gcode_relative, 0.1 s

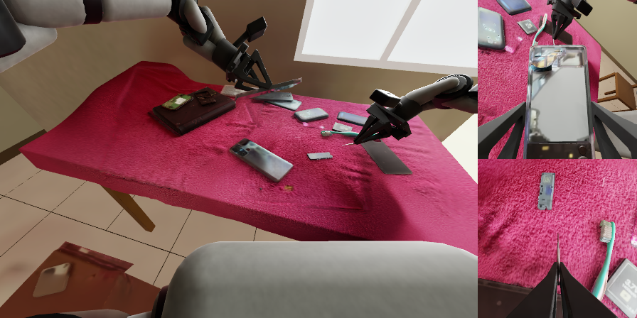R 432 -284 27, -12 64 -76, 98 19 1, 3. L 483 -5 155, -27 -81 -52, -83 -7 55, 72. Base. Camera 64 58 329, 70 -1 -72, 0 -100 1

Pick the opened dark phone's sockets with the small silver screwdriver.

T1 G91 G1 X0.3 Y0.6 Z-1.2 A0.0 B0.0 C0.0 S0.0
T2 G91 G1 X-1.0 Y1.5 Z-1.2 A-0.6 B1.7 C0.8 S54.7
